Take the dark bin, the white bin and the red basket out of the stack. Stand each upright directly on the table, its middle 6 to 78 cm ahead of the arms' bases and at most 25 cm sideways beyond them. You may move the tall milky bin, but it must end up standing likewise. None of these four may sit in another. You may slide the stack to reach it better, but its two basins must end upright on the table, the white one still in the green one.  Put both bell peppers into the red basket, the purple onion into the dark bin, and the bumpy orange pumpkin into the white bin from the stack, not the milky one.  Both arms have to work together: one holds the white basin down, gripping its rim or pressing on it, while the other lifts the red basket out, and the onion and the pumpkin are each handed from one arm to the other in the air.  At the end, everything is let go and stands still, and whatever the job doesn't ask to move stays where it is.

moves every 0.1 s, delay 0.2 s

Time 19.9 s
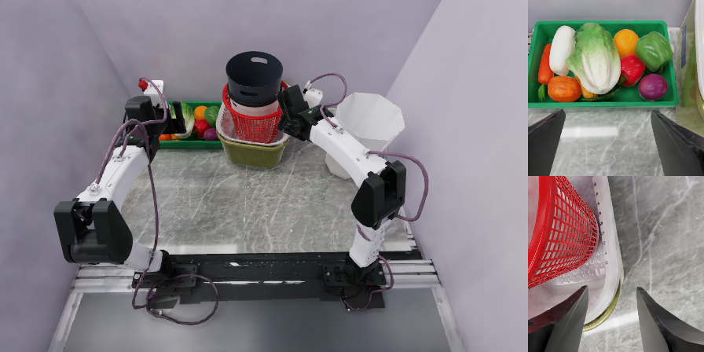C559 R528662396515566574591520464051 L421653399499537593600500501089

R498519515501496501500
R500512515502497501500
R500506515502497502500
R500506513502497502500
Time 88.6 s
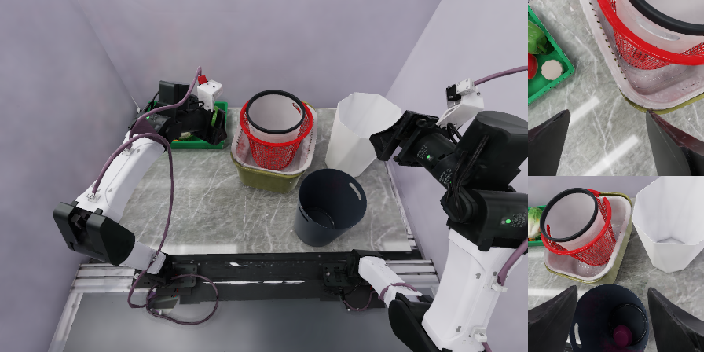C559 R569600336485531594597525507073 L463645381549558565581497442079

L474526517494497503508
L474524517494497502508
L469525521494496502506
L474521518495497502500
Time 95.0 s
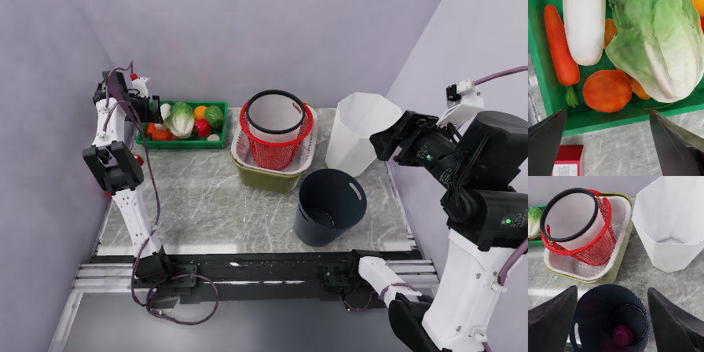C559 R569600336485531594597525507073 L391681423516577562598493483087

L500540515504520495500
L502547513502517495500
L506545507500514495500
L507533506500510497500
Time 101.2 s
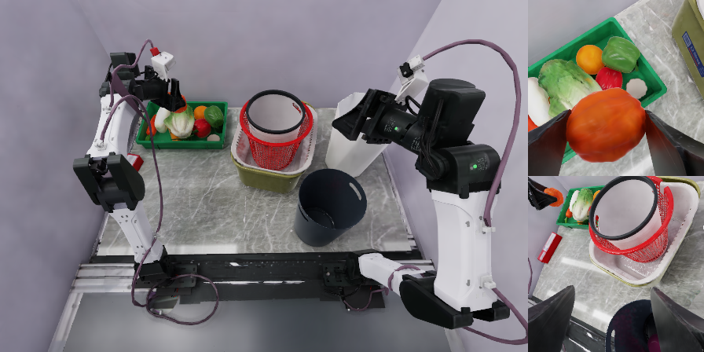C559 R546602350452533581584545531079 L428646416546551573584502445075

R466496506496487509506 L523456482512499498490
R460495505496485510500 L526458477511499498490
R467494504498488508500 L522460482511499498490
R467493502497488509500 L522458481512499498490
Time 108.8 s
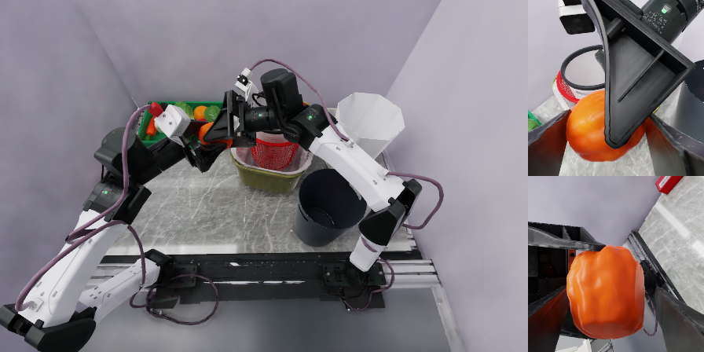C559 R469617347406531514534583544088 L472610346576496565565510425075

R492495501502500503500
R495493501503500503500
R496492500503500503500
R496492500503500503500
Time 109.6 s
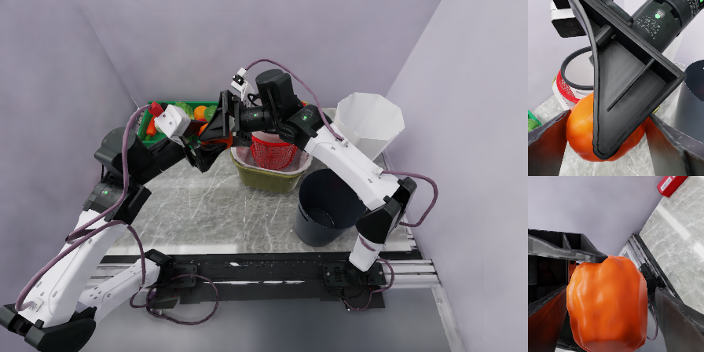C559 R467617348405530514533583545088 L472610346576496565565510425074

hold
hold
R500502500
R500502500
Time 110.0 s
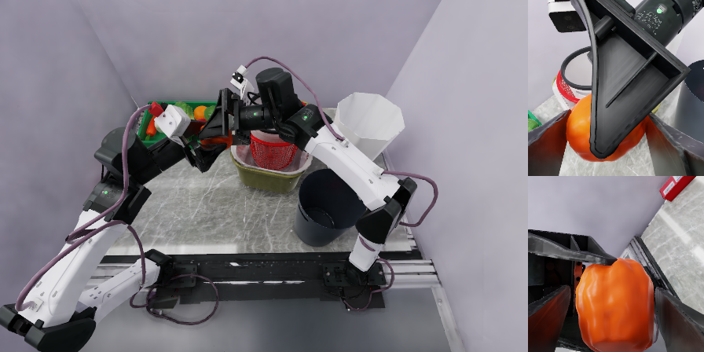C559 R467615348405528514531583546088 L472610346576496565565510425074

hold
hold
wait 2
R501501500500500500460
R501501500500500500460
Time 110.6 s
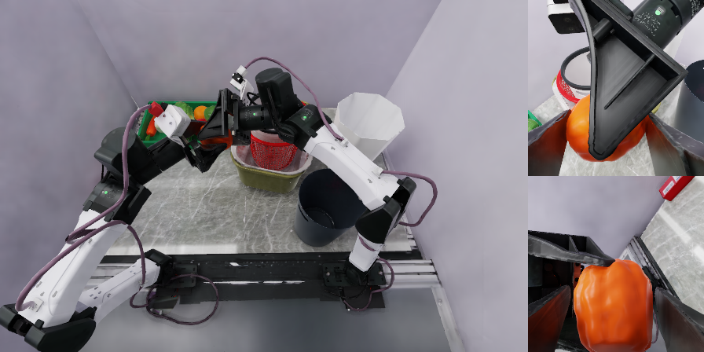C559 R466615348405528514532583545088 L472610346576496565565510425074

R501501500500500500460
R500500498500499501460
R500500498500499500460
R500500498500499500460
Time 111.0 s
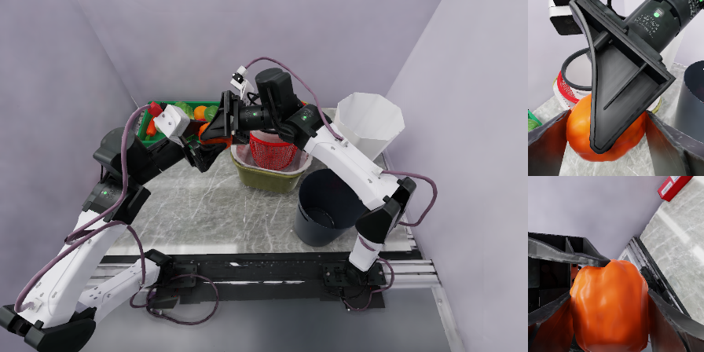C559 R467616348405529515532583545065 L472610346576495565565510425074

L500502501500500500516
L500502501500500500516
L500502501500500500515
hold
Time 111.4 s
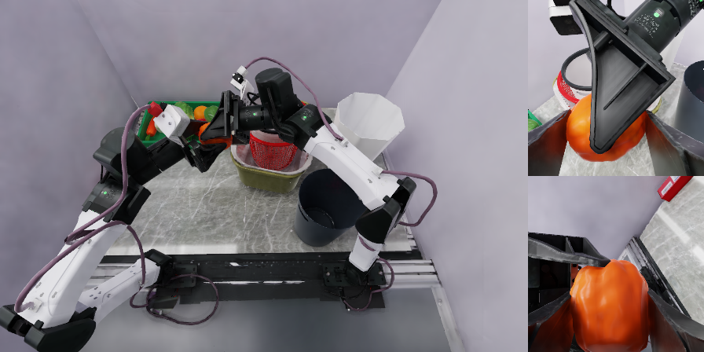C559 R467616348405529515532583545065 L472610346576495565565510425081

hold
hold
hold
L495502495
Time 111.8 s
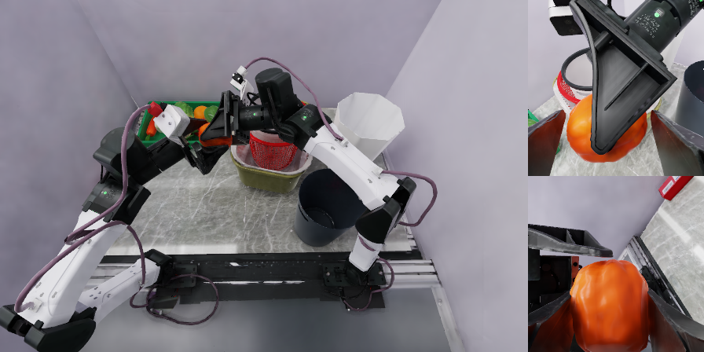C559 R467616348405529514532583545065 L472610346576495565565510425089

L489502490
R509498499 L482502489498499500500
R517496498 L477504489495497500500
R531492495501501500490 L485508507489496501489
R543488492502502500490 L495509523484494501489
R550482492504503500490 L502505531484494500492
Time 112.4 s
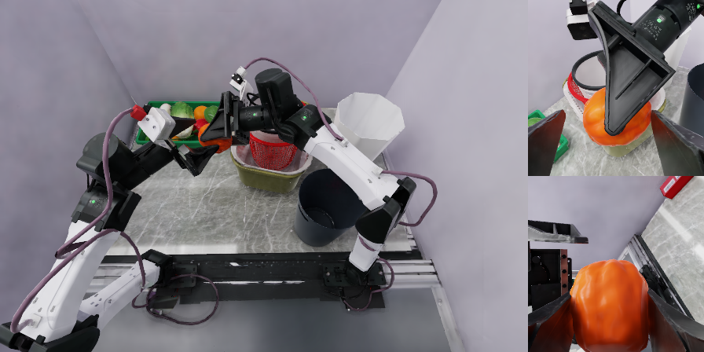C559 R467616347405529513531584545065 L466607344573492568568512428088

R550478489508505500490 L507507541483492500490
R546482479509503498490 L504510548484487501491
R543486472510503497490 L504510552484484501493
R534491480508503497490 L503507537487488501500
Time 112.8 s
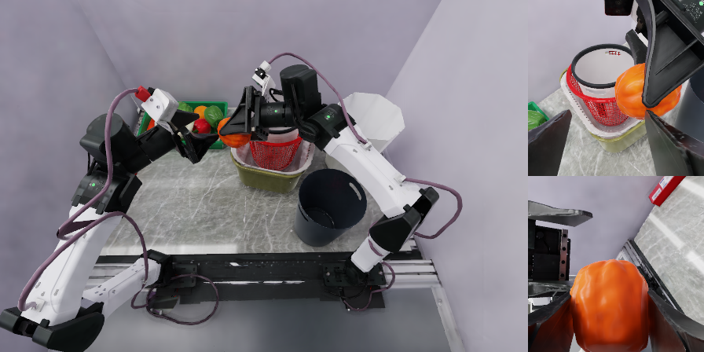C559 R481611347406528521535581547065 L467606354571501571571504429070

R534498487509507496490 L505508533488488501491
R535504493509510494490 L505503530490489501491
R540509495510513492490 L510502536490488501493
R535504498509512494490 L508506531491490501500
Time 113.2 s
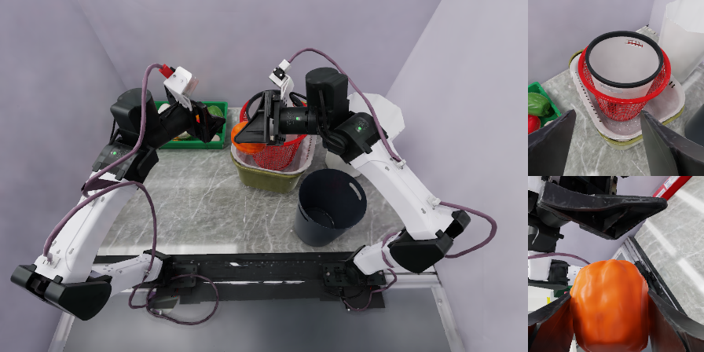C559 R489606339406525523534577554065 L470611366564512576577498436064

R537503497511513494490 L509515531489489502491
R539506496511513493490 L509516530490489502491
R543511496511515492490 L513512535491488502494
R536510499509513493490 L510511528492490501500
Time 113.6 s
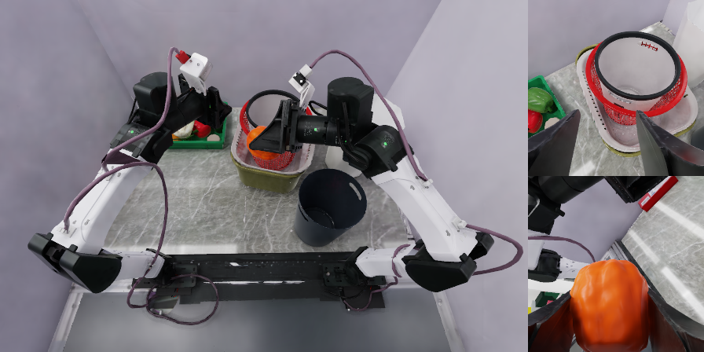C559 R498605335409525533541570558065 L473613377556520580582495443056

R537510498510514493490 L510517527491490502500
R538513499510514492490 L511518526492489503500
R543518498510516490490 L515517530492488503500
R537515499508514492490 L513515524493490503500
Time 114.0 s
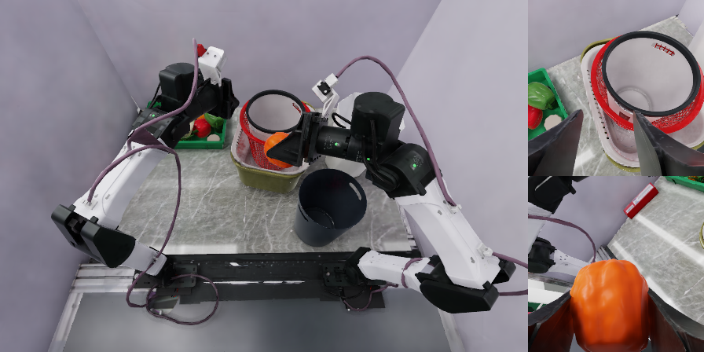C559 R508604331413523544548562562064 L478618387549527583587494451053

R533513501507513492490 L510520521493490504500
R527515504506511493490 L507519517494491504500
R523518506504511492490 L508514516495491503500
R521519506503510493490 L509512514496492502500
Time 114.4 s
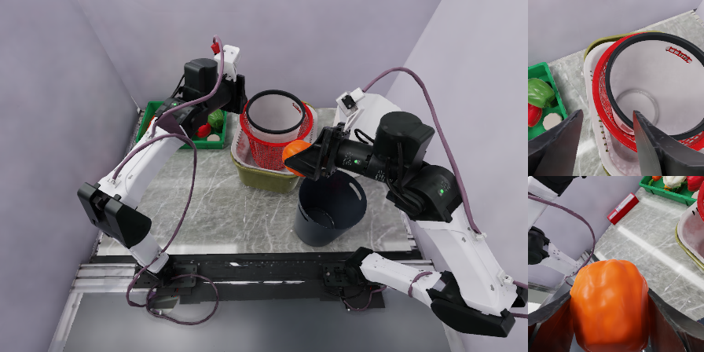C559 R517605327418521553555554563064 L482624395541534585591495458053

R519514505502509494490 L508512511496493502500
R516512505502508495490 L505509507496494501500
R513512506501507495490 L504505506497495501500
R510512507500506495490 L504503504498496501500
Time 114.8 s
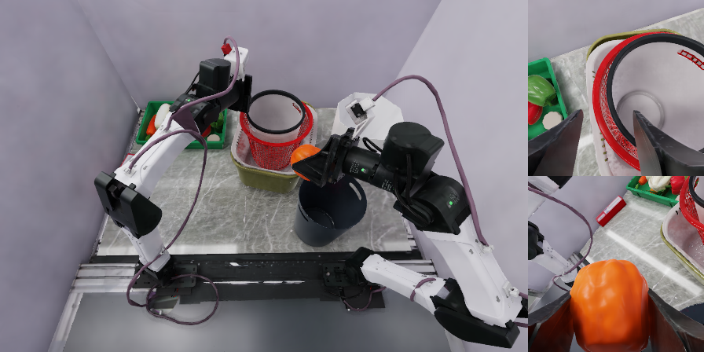C559 R522607325422521559561549562064 L485630401535538586593497463053

R509513508499506495490 L504504504498496501500
R508512508499505496490 L505506503497496501500
R509511507500505496490 L506507504497496501500
R509511506500505496490 L505506503497496501500
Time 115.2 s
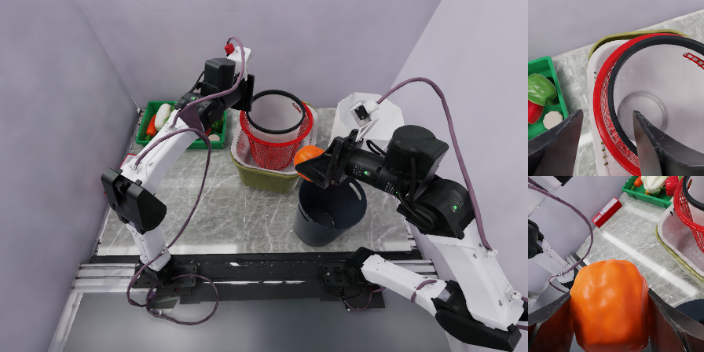C559 R523607325423522560562548562064 L486631403533539586594498465053

R508510506500505496490 L504504501498497501500
R507510506499505497490 L502502499
R506510507499505497490 L501499498
R505511507499504497490 L502499498
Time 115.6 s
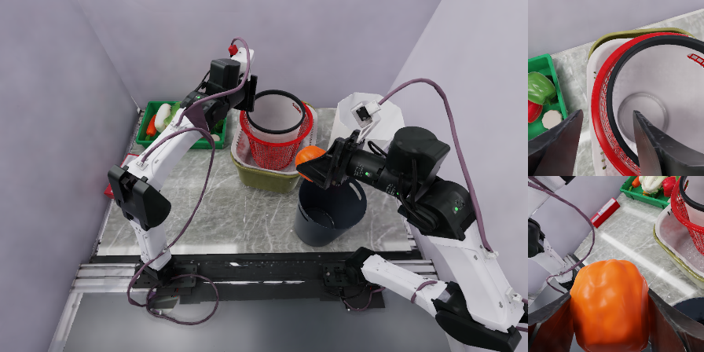C559 R524608325424522561563547562064 L487633404531541586594498467053

R505510506499504497490 L502499498
R505508505499503497490 L502499498
R504504504499503498490 L502499498
R503502503
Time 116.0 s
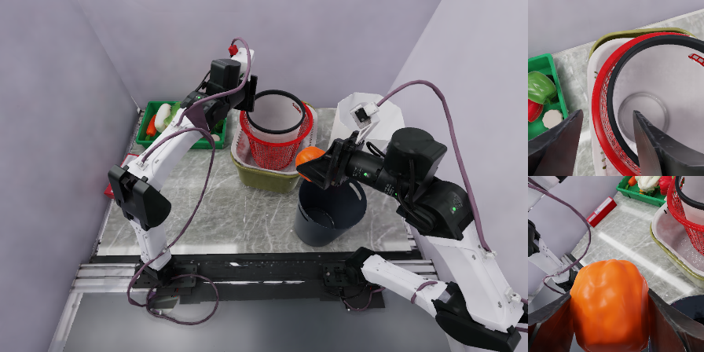C559 R524609326425523562565547560064 L487633404530541586595499468053

hold
L500502500
hold
hold
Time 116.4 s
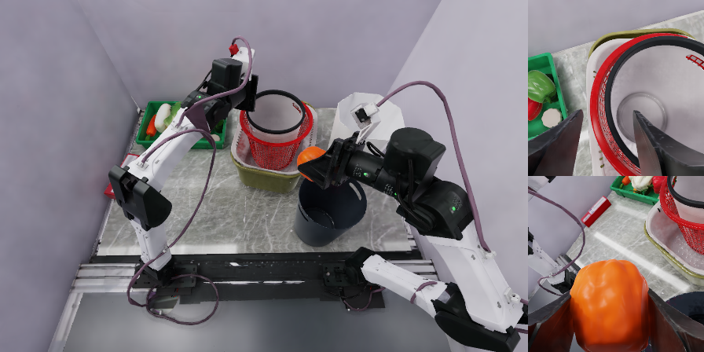C559 R525610327427525564567546559064 L488632403529541586595498469053

hold
hold
hold
R500498499
R500498499
R500498499
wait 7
L501504505
L502509509
L504516516
L506521521
L506523523
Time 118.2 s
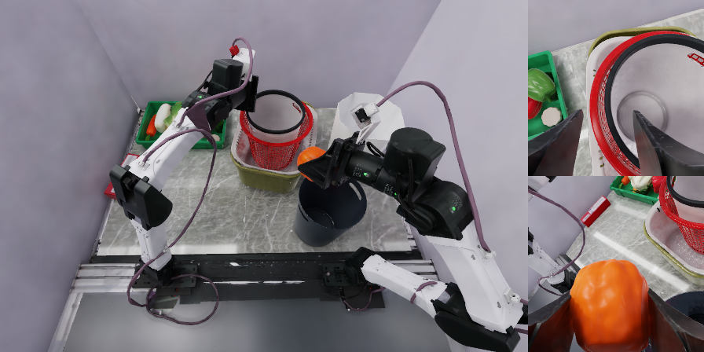C559 R526611327427525564567546558064 L488633404529542586595498469053

L504519521
L501510515
L500505513503500498500
L499504513503500498500
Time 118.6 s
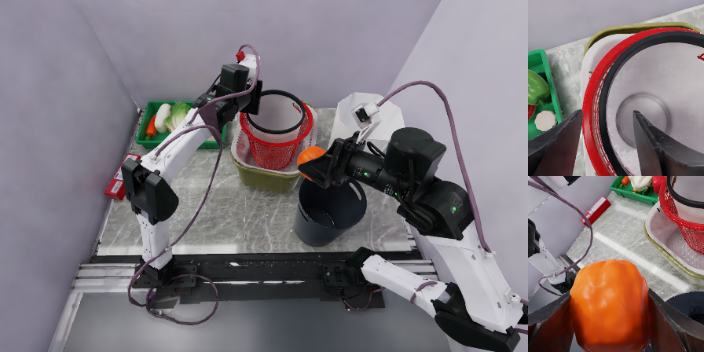C559 R526610327427525564567546559064 L491641408528544585595499469053

L499507513
L499512514
L498514514
L498513513
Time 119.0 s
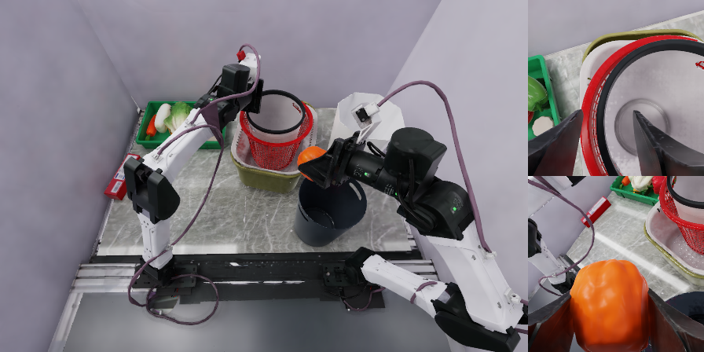C559 R526610327427525564567546559064 L492641410529541586595498469053

L497510512
L496507511
L496504509
L495503508
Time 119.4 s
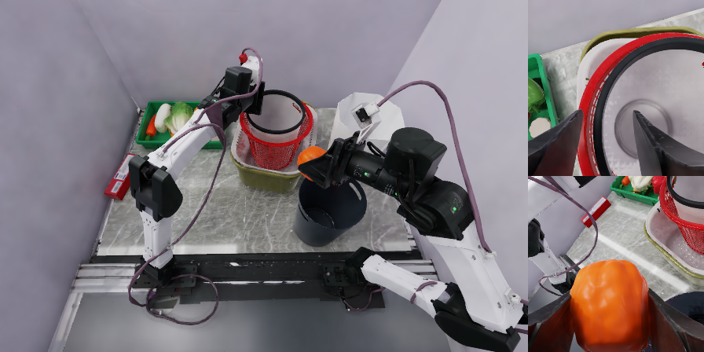C559 R526610327427525564567546559064 L492644412529543586595498469053

L495503507
L495504507
L495504507
L496505506
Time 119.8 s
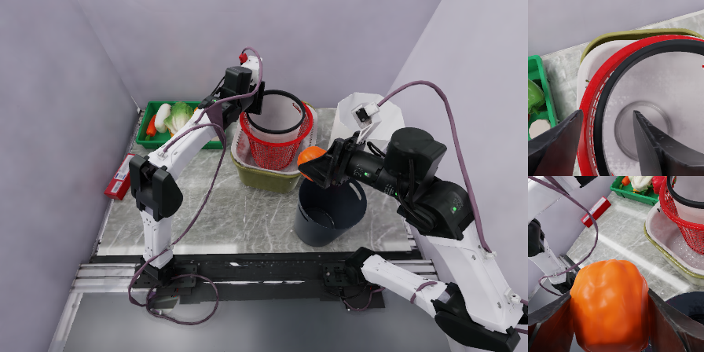C559 R526610327427525564567546559064 L492644412529542586595498469053

L498506504
L500506501
L501506499
L501506498
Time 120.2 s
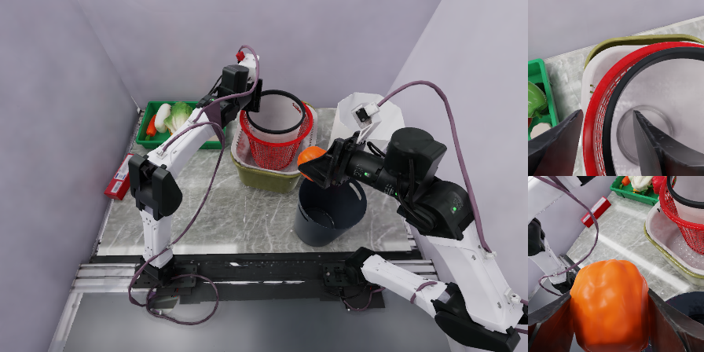C559 R526610327427525564567546559064 L491643414529540587595497469053

L500505499
L500505499
L500502499
L500502499
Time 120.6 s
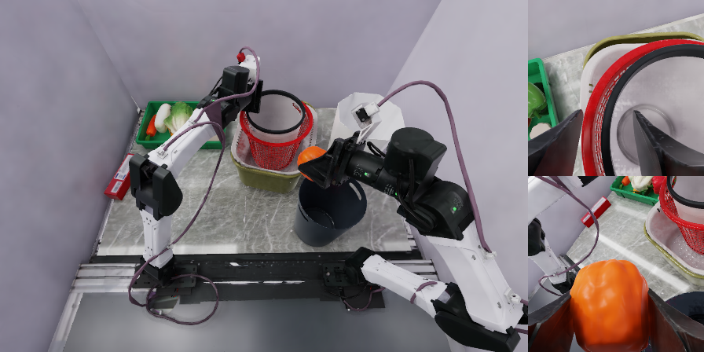C559 R526610327427525564567546559064 L491644414529541587595498469053

hold
hold
hold
hold
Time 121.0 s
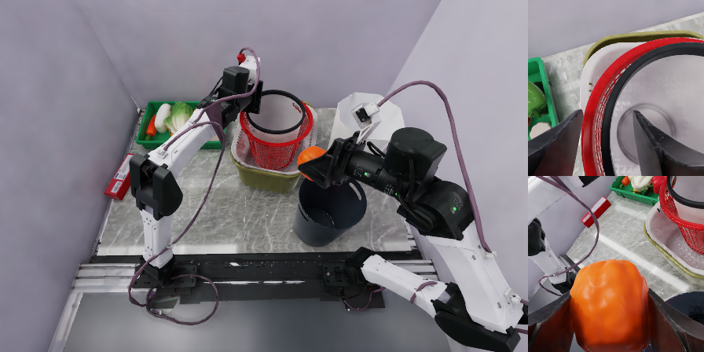C559 R526610327427525564567546559064 L491645414529541586595498469053

L500499499500500500460
L500499499500500500460
L500499499500500500460
L499499500500500500485
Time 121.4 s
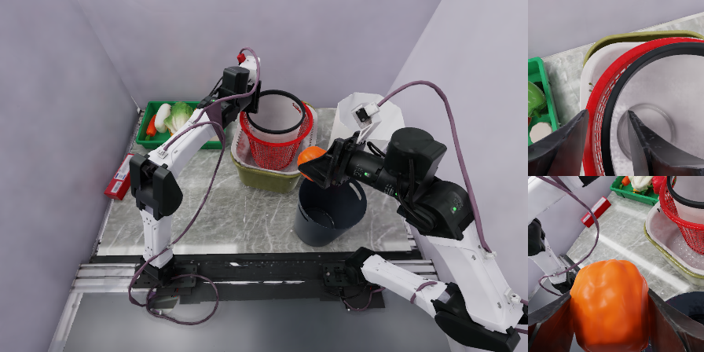C559 R526610327427525564567546559064 L491645414529541586595498469014

L499500500499500500490
L499499500499499500491
L500499499500500500491
L500499499500500500491
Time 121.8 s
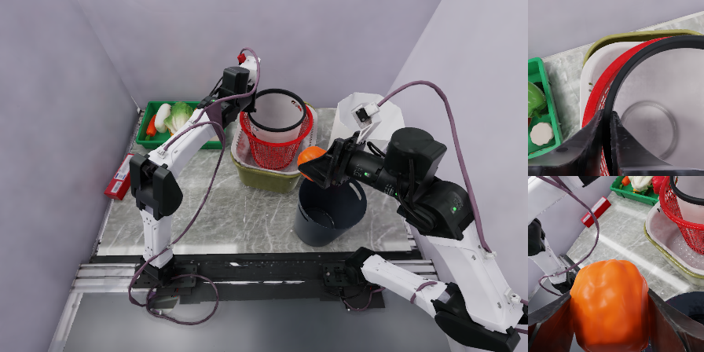C559 R526610327427525564567546559064 L491645414529541586595498468009

L499495500
L499491500
L498481499
L498471499
L497457497
L496445496503499497491
L494434493507499495491
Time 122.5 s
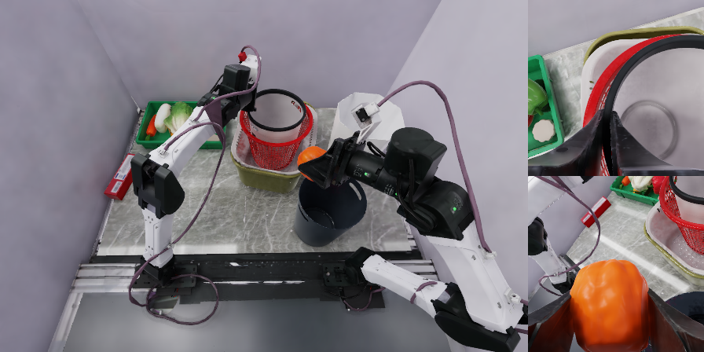C559 R526610327427525564567546559064 L491644414528546584595500468009

L491429489509499493491
L492437489509499493491
L490438487511499492491
L489438486512499491491
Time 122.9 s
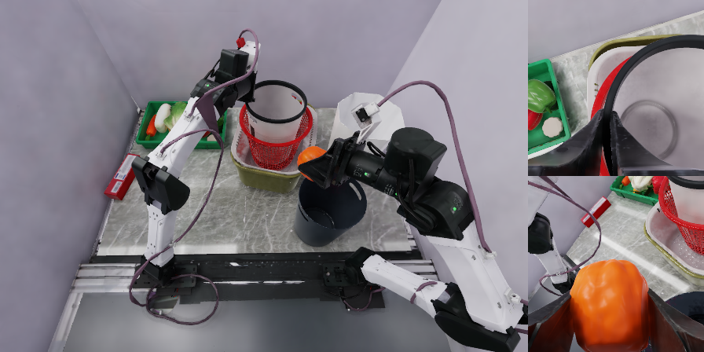C559 R526610327427525564567546559064 L490632412529544585595500468009

L488438485512499490491
L485424480515499488491
L485423481516499488491
L487425482516499488491
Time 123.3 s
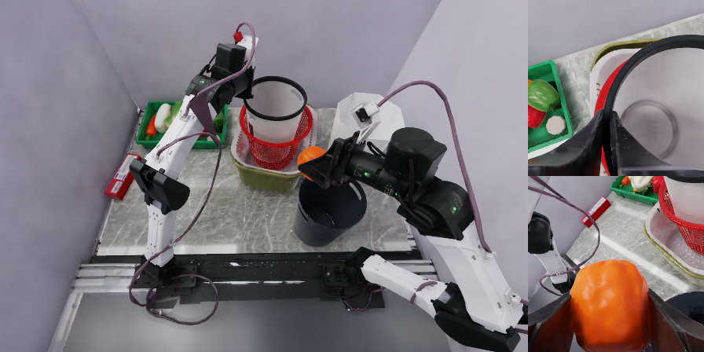C559 R526610327427525564567546559064 L489629411528544585595500468009

L489431485515500488491
L488427482516500487491
L488425481517500487491
L489429482516500487491
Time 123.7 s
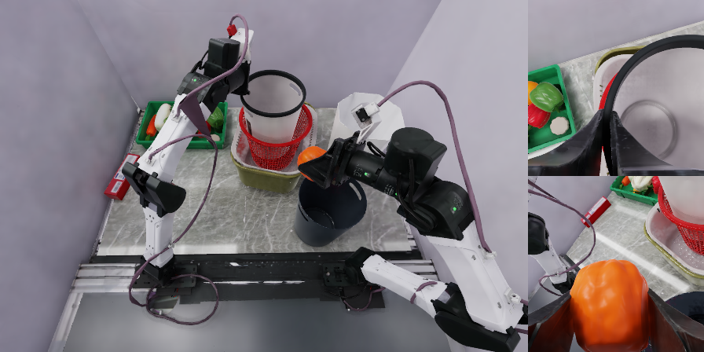C559 R526610327427525564567546559064 L487622409529540587595499469009

L487420477518500486491
L489427480517500487491
L486422478518500486491
L489431481516500486491
